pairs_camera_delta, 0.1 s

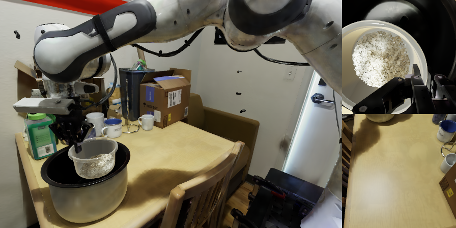R -300 108 530, 0 95 31, -99 -4 12, 13. Camera 454, 6 -94 -32

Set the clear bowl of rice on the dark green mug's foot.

position x=+3 y=+0 z=-1 rotation rx=+0.2 ry=+0.1 rz=-0.2 grip=-13
